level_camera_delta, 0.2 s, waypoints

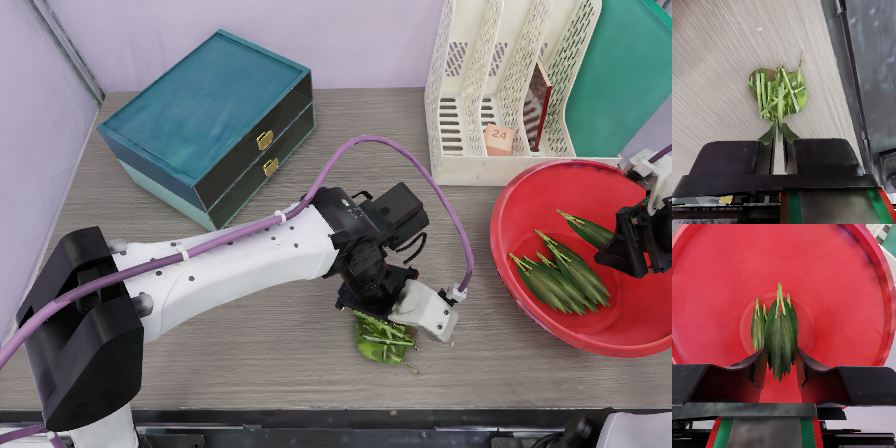R 414 587 294, -40 76 52, 83 5 56, 42. L 46 622 211, 36 92 -17, -48 2 -88, 7. Camera 707, -1 86 50, 100 2 0

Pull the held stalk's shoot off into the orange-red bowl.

R509529507504499497493 L506520489495503500495
